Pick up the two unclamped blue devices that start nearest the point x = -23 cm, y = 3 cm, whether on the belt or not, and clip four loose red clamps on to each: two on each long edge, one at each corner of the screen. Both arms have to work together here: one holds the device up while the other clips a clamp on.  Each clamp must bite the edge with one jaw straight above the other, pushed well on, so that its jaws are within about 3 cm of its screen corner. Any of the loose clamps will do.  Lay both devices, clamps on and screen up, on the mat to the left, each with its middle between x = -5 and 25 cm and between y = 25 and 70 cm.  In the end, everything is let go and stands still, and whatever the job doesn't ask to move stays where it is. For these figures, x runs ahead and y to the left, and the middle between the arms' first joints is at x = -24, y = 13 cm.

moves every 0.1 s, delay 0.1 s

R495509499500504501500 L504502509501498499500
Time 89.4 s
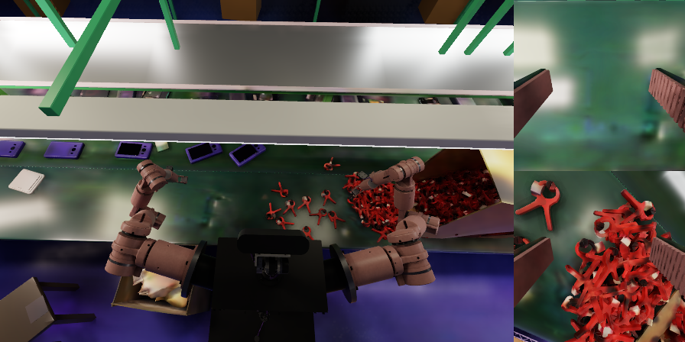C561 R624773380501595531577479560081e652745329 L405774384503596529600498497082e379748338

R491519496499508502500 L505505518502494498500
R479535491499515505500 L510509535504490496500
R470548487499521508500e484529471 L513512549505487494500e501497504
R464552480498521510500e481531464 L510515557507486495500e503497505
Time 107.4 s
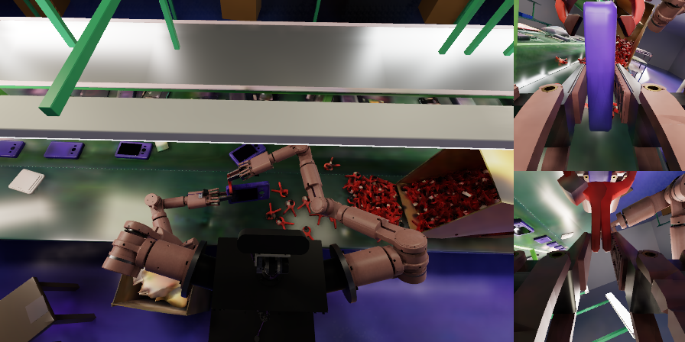C561 R470744376410536475514469406024e562721335 L472772367599499515514468406022e416768298

R500500500500500500540
R500500500500500500537
R500500500500500500524
R500500500500500500514
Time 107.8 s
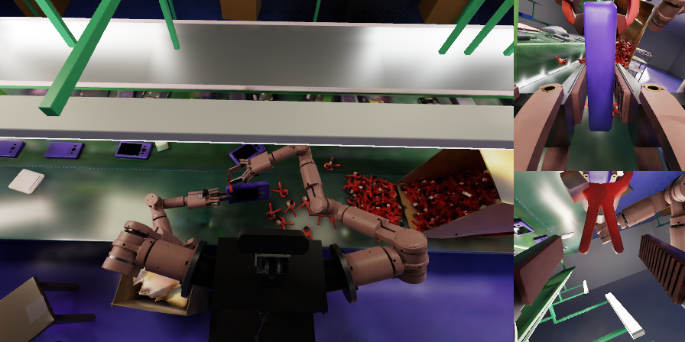C561 R470744376410536475514470406078e562721335 L472772367599499515514468406022e416768298

hold
hold
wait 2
R501499500
R502498501
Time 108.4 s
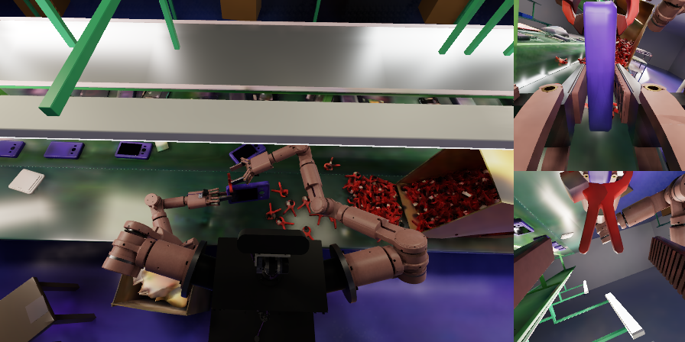C561 R470744376410536475514470406080e562721335 L472772367599499515514468406022e416768298

R508493505500500499500
R514488508
R522497516499503492500 L498500500
R528508523497505486500e515494518 L495500500
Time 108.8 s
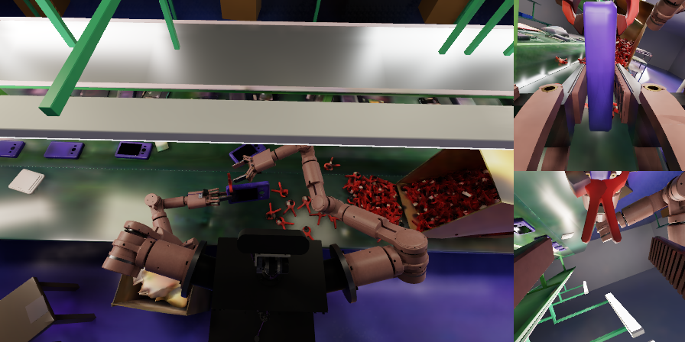C561 R476741379412541476510468406080e564719338 L471771367599499515513468406022e415768298

R533526529497508479500e517494518 L484500498
R537544531497511473500 L474501495
R538549527498513473500 L474501496
R540550524499513473500 L477501496
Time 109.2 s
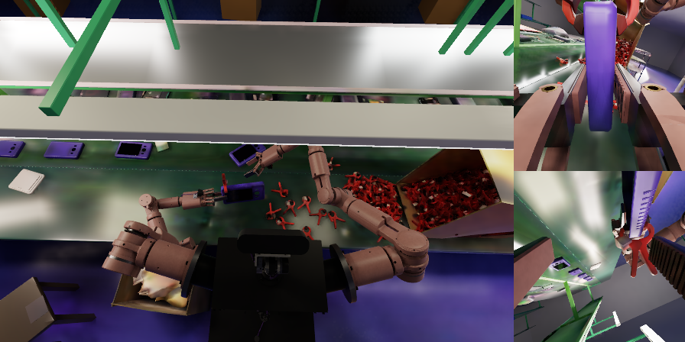C561 R491757390429568485484463409080e569717343 L463771366599499514513469406022e411768298

R541552518501513475500 L486500498
R541552514502514477500 L495500500
R540555507503514479500
R540555503504514480500
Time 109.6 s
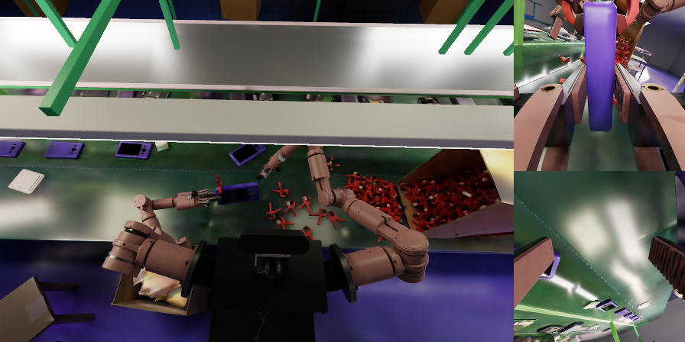C561 R509780397456590499453476415080e570723340 L459771366599499515514469406022e407768298

R539555499505513481500
R538552497506512483500
R529540497505510487500
R520529496504507491500
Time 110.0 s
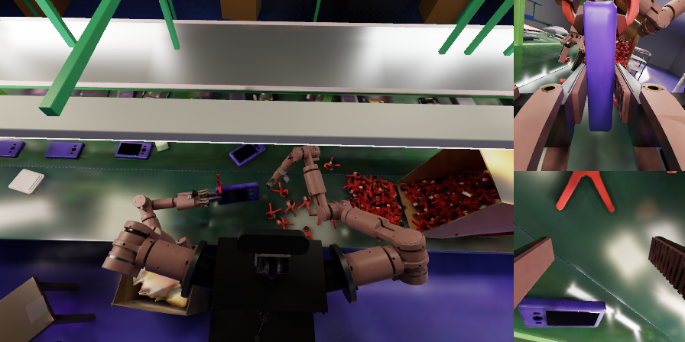C561 R525802396481597511434496425080e570735332 L459771366599499515514469406022e407768298

R510514498503503496500
R503505498
hold
hold
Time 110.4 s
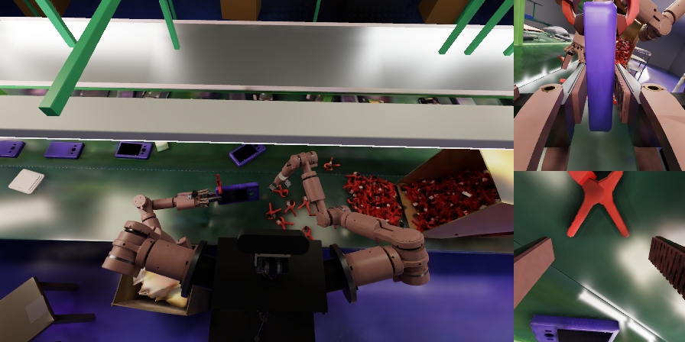C561 R527805396484598515432500426080e570738328 L459771366599499515514469406022e407768298

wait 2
R500505501
R500510501500501500500
R499516501
R499520502
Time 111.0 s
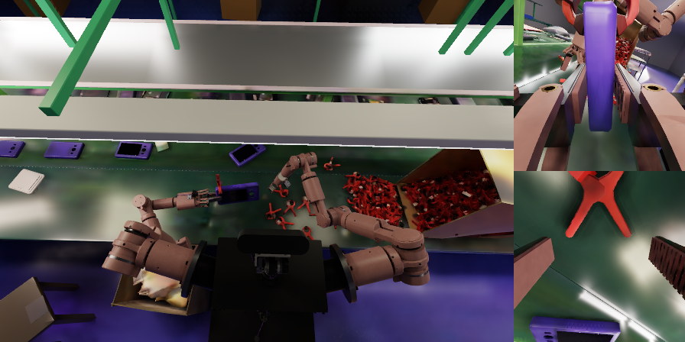C561 R526808397484598515432500427080e570739328 L459771366599499515514469406022e407768298

R499519502
R499517501
R498511501
R499506501
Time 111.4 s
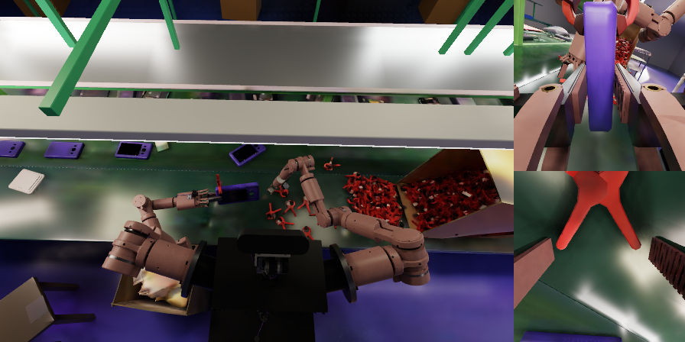C561 R526816397484598515432500427080e571739328 L459771366599499515514469406022e407768298

R500501500500501500481
R501497499500501500480
R501491500500500500485
R501486500
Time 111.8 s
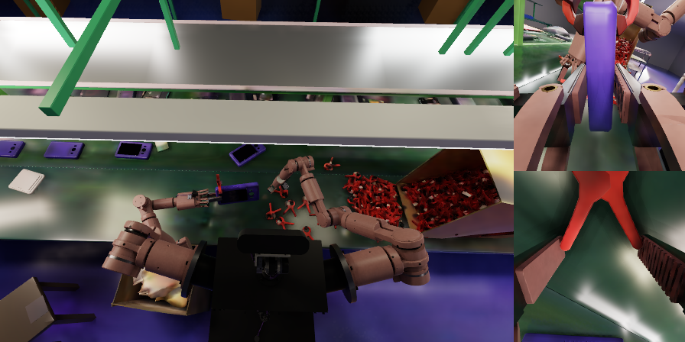C561 R526814397484598515431500428065e570739328 L459771366599499515514469406022e407768298

R498475499500499502460e495497498
R496465499500498505460e496497498
R488454497500495516460
R482447494500492525461
